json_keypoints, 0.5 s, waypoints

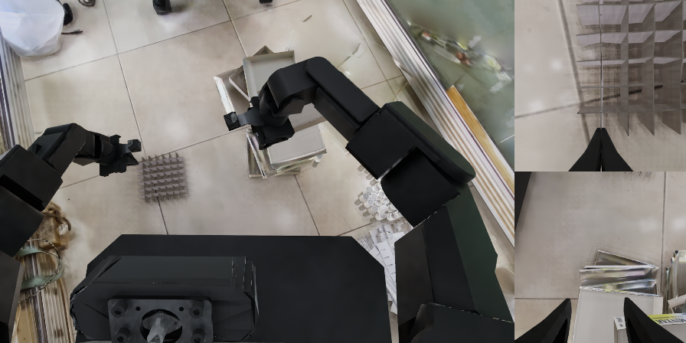R 411 -42 240, -17 29 -94, 93 36 -6, 43. L 411 319 42, 7 -41 -91, -99 -16 -1, 0. Camera 112 -45 934, 30 1 -95, 2 -100 0
{"right": {"points": [430.9, -76.8, 353.0, 381.6, -53.3, 241.7, 440.3, -30.8, 238.2]}, "left": {"points": [402.7, 368.2, 151.5, 401.5, 317.5, 42.3, 421.2, 320.6, 42.5]}}

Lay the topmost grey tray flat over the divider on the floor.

{"right": {"points": [476.3, -139.4, 355.7, 424.4, -120.4, 244.5, 483.1, -96.3, 239.5]}, "left": {"points": [395.1, 402.1, 152.0, 393.0, 353.3, 41.9, 412.7, 356.8, 41.8]}}
